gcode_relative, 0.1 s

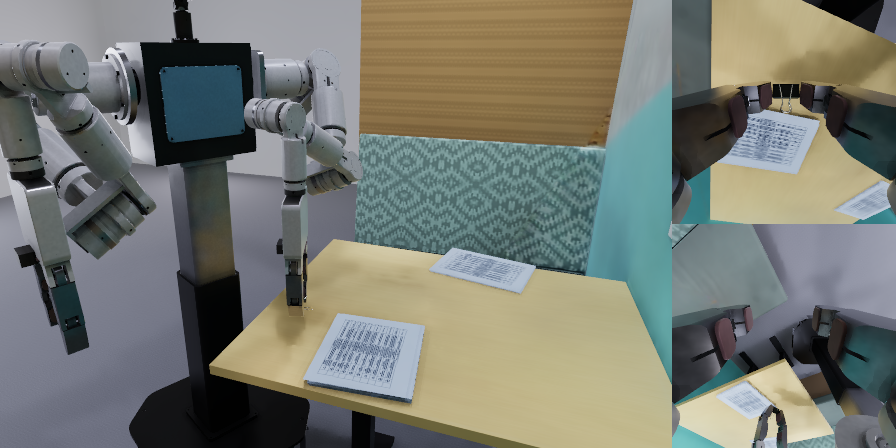R 355 -436 200, 0 2 -100, -100 3 0, 101. L 394 41 89, 0 0 -100, -71 70 0, 45. Base. Head 16 52. Camera 1227 -561 672, -71 61 -34, 65 76 0

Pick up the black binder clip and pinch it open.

T2 G91 G1 X0.0 Y0.0 Z0.0 A0.0 B0.0 C0.0 S44.2
M100 (base) -1.1 4.7 0.5
